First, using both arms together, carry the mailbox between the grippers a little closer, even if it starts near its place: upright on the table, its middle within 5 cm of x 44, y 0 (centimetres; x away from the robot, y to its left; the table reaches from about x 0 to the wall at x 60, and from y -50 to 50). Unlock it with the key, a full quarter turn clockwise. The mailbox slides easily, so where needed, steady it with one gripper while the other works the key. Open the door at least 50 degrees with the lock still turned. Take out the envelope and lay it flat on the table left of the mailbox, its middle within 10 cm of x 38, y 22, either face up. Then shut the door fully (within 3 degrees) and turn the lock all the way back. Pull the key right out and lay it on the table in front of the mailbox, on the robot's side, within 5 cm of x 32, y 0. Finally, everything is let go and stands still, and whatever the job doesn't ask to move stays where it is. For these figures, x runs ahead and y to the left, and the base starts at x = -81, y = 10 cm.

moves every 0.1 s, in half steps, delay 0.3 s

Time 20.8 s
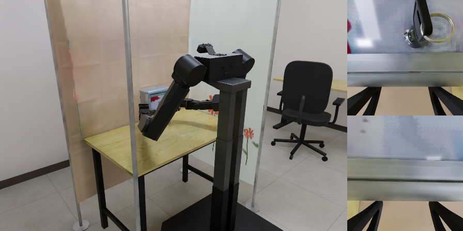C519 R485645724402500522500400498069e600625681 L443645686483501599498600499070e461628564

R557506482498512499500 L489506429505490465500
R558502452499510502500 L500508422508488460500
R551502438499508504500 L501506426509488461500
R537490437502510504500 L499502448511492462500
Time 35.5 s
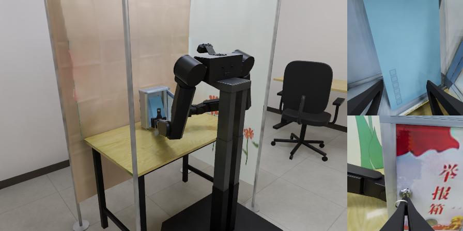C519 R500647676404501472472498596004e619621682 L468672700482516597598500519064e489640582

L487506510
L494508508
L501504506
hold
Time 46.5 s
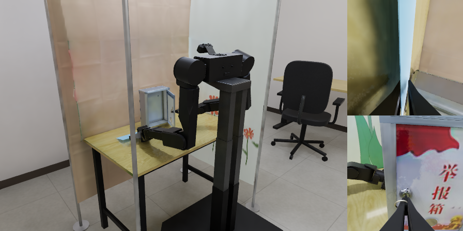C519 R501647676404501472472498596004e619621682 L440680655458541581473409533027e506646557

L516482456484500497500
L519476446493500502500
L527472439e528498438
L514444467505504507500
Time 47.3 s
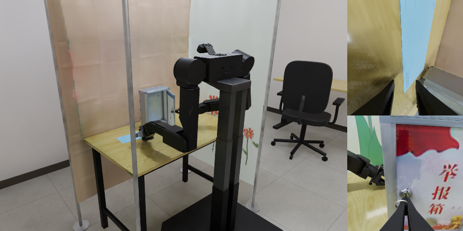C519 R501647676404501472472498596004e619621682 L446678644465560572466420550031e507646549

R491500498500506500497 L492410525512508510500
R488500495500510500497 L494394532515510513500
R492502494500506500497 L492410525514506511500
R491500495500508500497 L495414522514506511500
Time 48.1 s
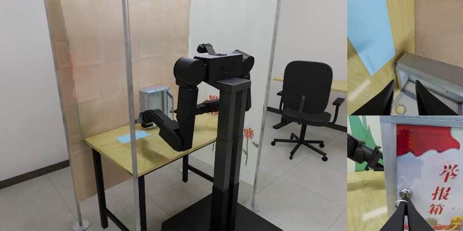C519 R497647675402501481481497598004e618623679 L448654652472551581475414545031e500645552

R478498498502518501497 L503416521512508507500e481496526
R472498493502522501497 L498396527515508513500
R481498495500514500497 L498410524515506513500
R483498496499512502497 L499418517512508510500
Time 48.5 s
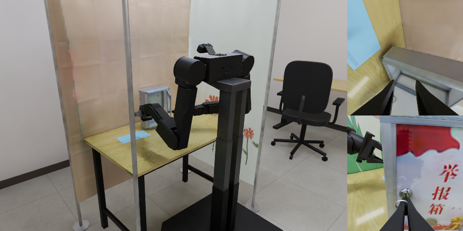C519 R494647675400502491491497600004e617627675 L448643655476547585479412543031e495644556

R477498502502518501497 L503418515512510507500
R470498499500522500497 L498394524515510513500
R481498498500514500497 L499414517514506511500
R483498499502512501497 L502420517512506510500
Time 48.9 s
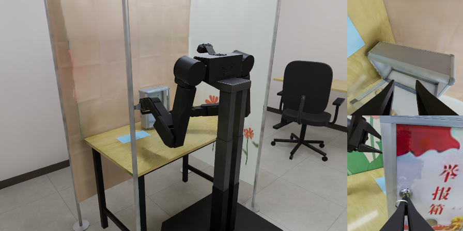C519 R490647674400502503502496600004e614631669 L448631660480542589484409539031e490643560

R478498505502518501497 L506420518512508507500
R470498501499522502497 L504398527517512511500
R479500501500514500497 L502418517514508511500
R479502503500514500497 L504438527510504510500e482486540
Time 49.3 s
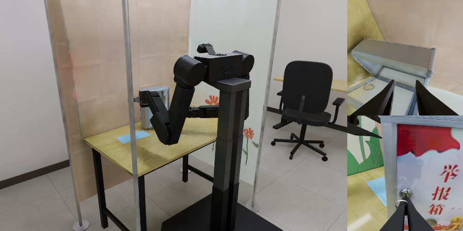C519 R486647674401502512512496599004e611635665 L448621663483538591487408536031e485641565

R475504511501522498497 L511444543508506506500e485484555
R471506510500524500497 L510432557509506508500
R470508509498522499497 L515452570505504504500
R470510514500524497497 L517480574
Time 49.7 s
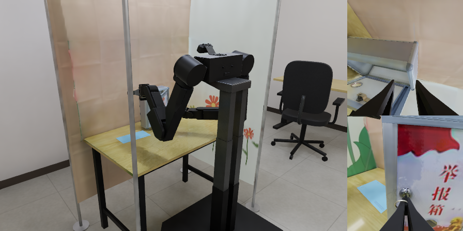C519 R481646675404502526526496596004e604639658 L448609669486532594494405531031e478637573

R473510514500522497497 L518490569498502499500
R473512514500524497497 L518494569
R472514518503526497497 L511492571499500502500
R472512515498522499497 L516500565
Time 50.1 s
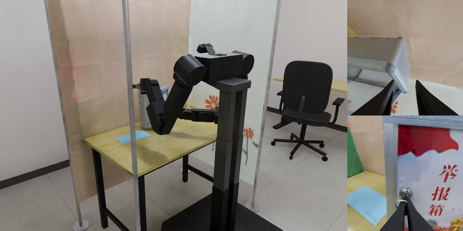C519 R475646676409502540540497591004e596642650 L451605682489533594495405532031e476633584

R468512520500524497497 L515508541
R463508529503530497497 L507522516
R458504532501532498497 L506536502
R462504531503528497497 L510546498
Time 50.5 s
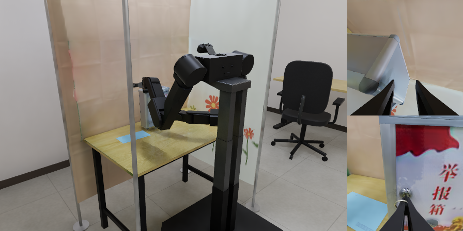C519 R471647677416502555555497584004e586644643 L452606693489534593495406534031e477631592

R474508522501518496497 L509540495
R480506517503512497497e463488519 L509544495
R486506514503508497497e473488527 L509552492494498495500
R484504513504506495497 L508558491492498494500
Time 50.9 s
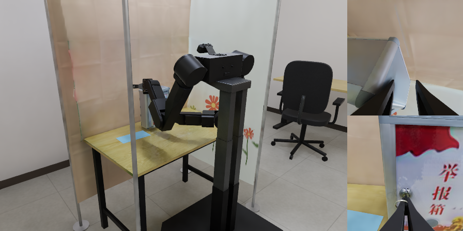C519 R465647682429503570570497571004e574643639 L452608694488530595498405530031e478632591

R488506511504506495497 L508562491492498494500e510514475
R488504508503506497497 L508566491489498494500e510514475
R485504508503506497497e473488520 L510564490487500494500
R482504509503510497497e467484522 L510564490487500494500
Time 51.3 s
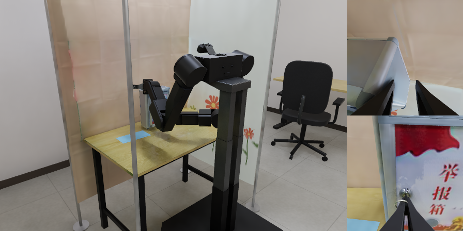C519 R464648684433503574574497567004e569642641 L452608695487527595499404527031e479633590

R484502507504504495497e474484525 L509564489488500493500e508512481
R485504506503504497497 L509564489488500493500
R489504504 L510564488487500494500
R489502501 L509564489485500493500
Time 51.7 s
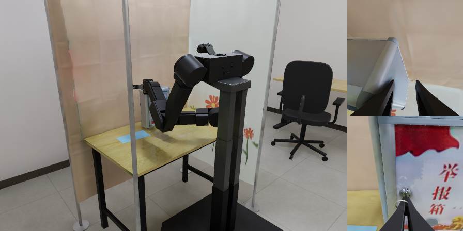C519 R462648686438503578578497562004e565640643 L452608695487527596499404527031e479633590

R492502501 L509564489485500493500
R492502501 L509562489487500494500
R492502501 L509562489487500494500
R492502501 L509564489485500493500
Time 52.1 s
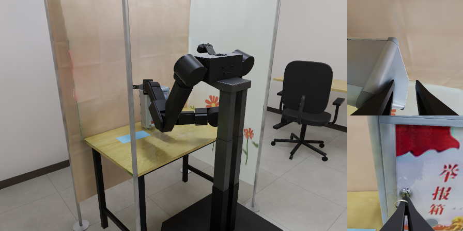C519 R462648686439502579579496561003e563639645 L452608695487526596499404526031e478633589

R492502501 L510564488485500493500
R492502501 L509562489487500494500
R492502501523498469497 L509564489487500494500
R493502502547498440497 L510564488487500494500
R492504501559492429497 L510564488485500493500
R493504499559492429497 L512564489486500491500
R494504501559492429497 L512562489488500493500
R494504501559492429497 L510562488485500493500
R494504501557492431497 L512564489486502491500
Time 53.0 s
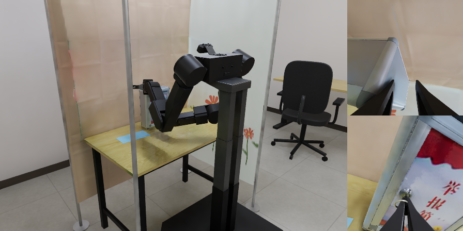C519 R462648686441504580565443551004e562634656 L452608695487526596499404526031e478633589

R496504502556494429497 L513562490486502491500
R499504502556494429497 L515562491486502491500
R502504501554494431497 L518562491486502491500
R500502500554492431497 L519562492486502491500
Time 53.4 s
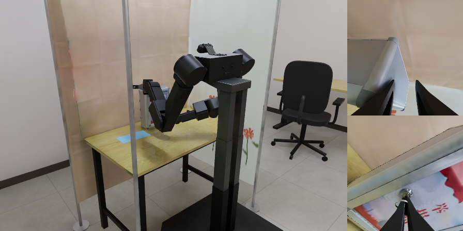C519 R461648686440503580529408526003e561628667 L452608695486526596500404527031e478633589

R500502500554492431497 L519562492486502491500
R500502500533494460497 L519562492486502491500
R502504501512496489497 L519562492486502491500
R503508503 L519562492486502491500
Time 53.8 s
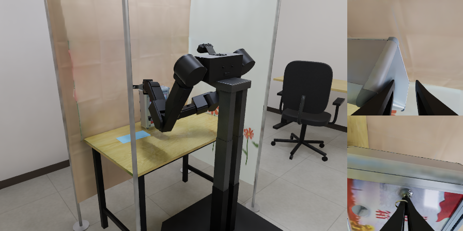C519 R461647686440504580479403488003e559620677 L452608695486526595500404527031e478633589

R503508503 L519562492486502491500
R503508503489500514497 L521562494486504491500
R503508503478500531497 L521562494486504491500
R504506501482500522497 L519562492486502491500
R504504498493502505497 L519562492486502491500
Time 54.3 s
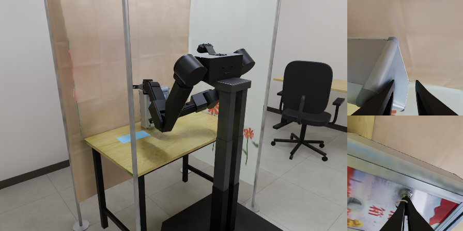C519 R461647686439503579470406481004e558618679 L451608695486526595500404527031e478633589

R509506492 L519562492486502491500
R512502489 L519562492488502493500
R516502480 L519562492488502493500
R520504475 L518562494486502491500
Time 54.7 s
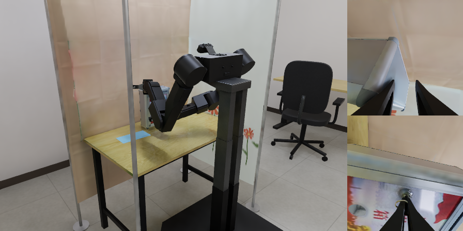C519 R461647686438502578482402488004e559620678 L452608695487526596500404527031e478633589

R522504474 L519564492486502491500
R522502474 L518562494486502491500
R520504485e524520489 L516562493486502491500
R523512491e529522487 L516562493486502491500
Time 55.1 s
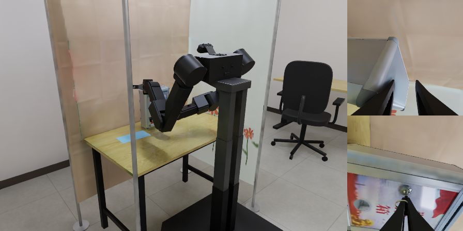C519 R463647683439503579482402490004e560621677 L452608695487526596500404527031e478633589

R528516497 L516562493486502491500
R525508497 L516562493486502491500
R522504502 L516562493486502491500
R521508499 L516562493488502493500
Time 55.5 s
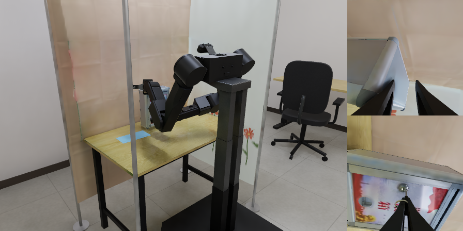C519 R465647677437503578482402490004e562623675 L452608695487526596500404527031e478633589

R524512496e526518488 L516562493488502493500
R525510495e529522487 L516564493486502491500
R524514499 L516562493486500491500
R515506507 L515562491486500491500
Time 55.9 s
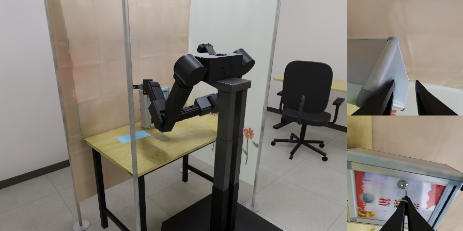C519 R466646676437502578483402489004e564624675 L452608695487526596500404527031e478633589

R513504513 L515562491486502491500
R513504513 L515562491486500491500
R513504513 L515562491486500491500
R513506513 L515562491486502491500
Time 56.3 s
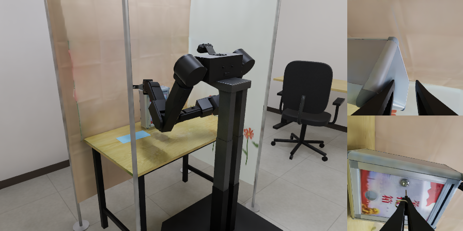C519 R467647674437503578483402490004e566627673 L452608695487526596500404527031e478633589

R510506510 L515562491486502491500
R505506504 L515562491486500491500
R504504501 L515562491486500491500
R502502501 L515562491486500491500
L515562491486500491500
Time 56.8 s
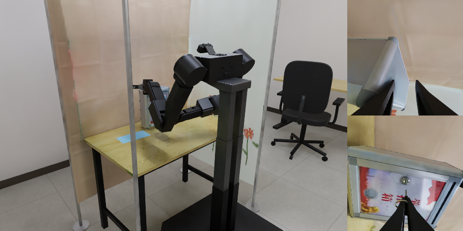C519 R468647675438503578482402489004e567627673 L452608695487526596500404527031e478633589

L515562491486500491500
L515562491486500491500
R504506501495500503497 L515550491486500491500
R509510502486502507497 L515538491486500491500
R517522504474502510497 L514514493488500493500
R520526504466502513497 L512492495491502495500
R522522502464504515497 L509474486497500497500
R521520499464504515497 L505458478
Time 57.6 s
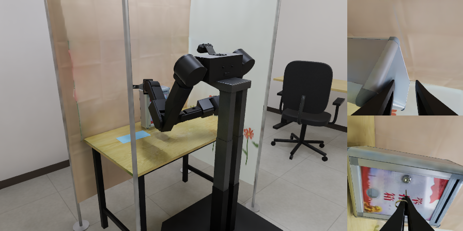C519 R470648676438505579486401495004e568628672 L452608695487529595498404529030e477632590

R520516498466502516497e536522478 L497460456513498503500
R520518501466502516497e538522479 L487470437519496505500
R523522503463504516497 L481488419519492505500
R520518501466504516497 L484504415516492503500
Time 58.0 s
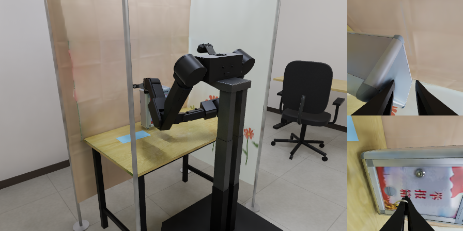C519 R474654676438519576497402522004e575632669 L454606692490533594495406533031e477632589

R520516501466504516497 L488494417516494503500
R518518500466502516497 L485488418517492504500
R520518501466504516497 L482488418519492505500
R522516502466504516497 L486494416517492504500
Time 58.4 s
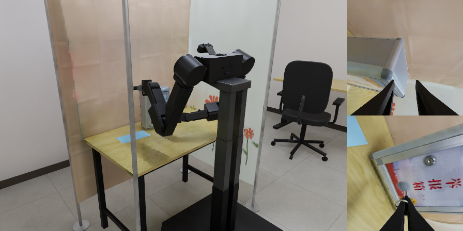C519 R478658677438530573507410543004e581635666 L451606681486525596495403525031e480636580

R518514500466504516497 L490496443507494504500
R517514501466504516497 L496490471505496504500
R513514503466504516497 L502482488505498504500
R512514505467504515497 L502482491
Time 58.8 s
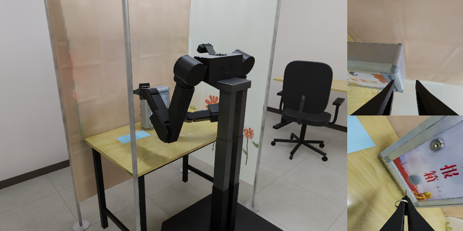C519 R481663677436540565517424563004e587637664 L448607668483516597496401515031e485641568

R512528510467506515497 L502480491505500504500
R513536513470508511497 L502482491505500504500
R511532512481506505497 L501486493
R504534511486504501497 L499494494
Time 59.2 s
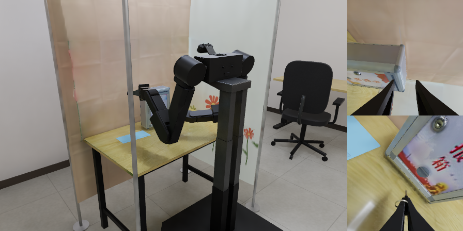C519 R484667678432547556526444579004e592638661 L448607666482516597496401515031e486641566

R500536510487504500497
R500538510488506498497
R496532505490504500497
R491522498492502501497
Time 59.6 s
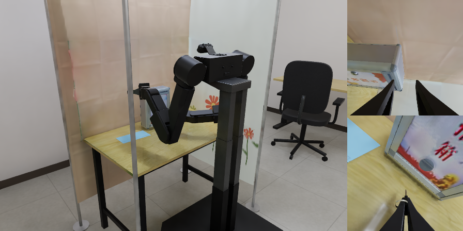C519 R485671680431551552531457584004e594639660 L448605665482514597497401514031e486641566

R491520492492502501497
R491520492
R494522492
R495524491
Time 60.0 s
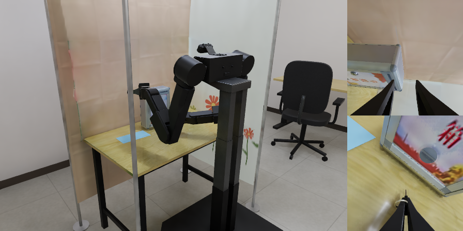C519 R485676682432553551534461586004e594639659 L448604665481514597497401513031e486641566

R495518491
R493512489
R493508489
R492506491
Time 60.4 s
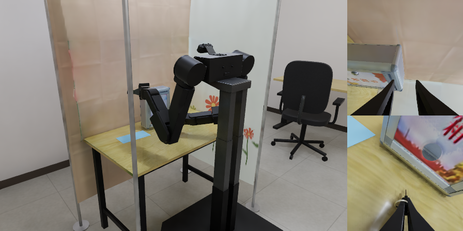C519 R485678683432553551533461586004e593639659 L448605665481514597497401514031e486641566

R495504493
R498502496
hold
hold
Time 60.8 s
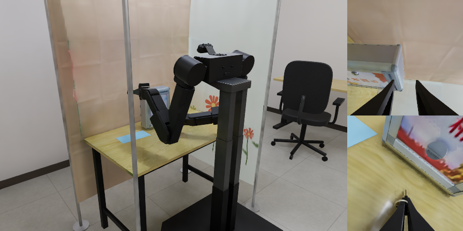C519 R484679681432554550534462586004e593640658 L448605665481514597497401514031e486641566

R498502499500500500519
R500502500500500500519
R500500500500500500515
hold
hold
